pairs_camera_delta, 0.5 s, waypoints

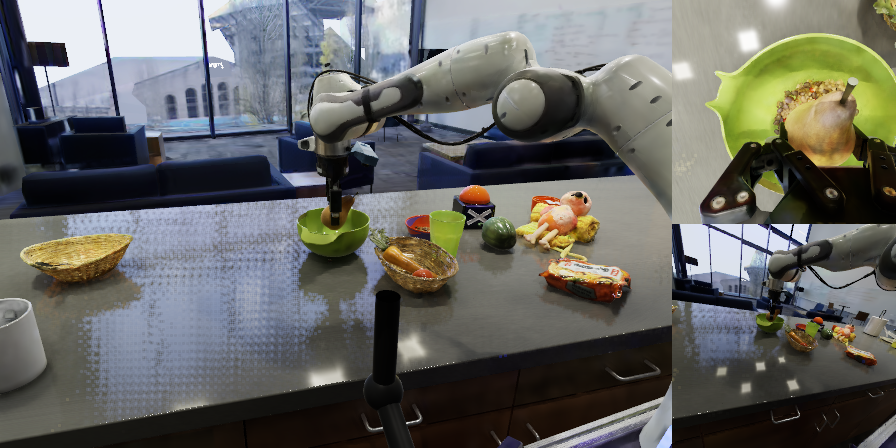R -5 -15 1114, 1 92 39, 10 38 -92, 63. Camera 475, 0 -94 -35

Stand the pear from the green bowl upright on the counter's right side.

position x=+20 y=-69 z=-32 rotation rx=-0.2 ry=-0.4 rz=+0.3 grip=-40
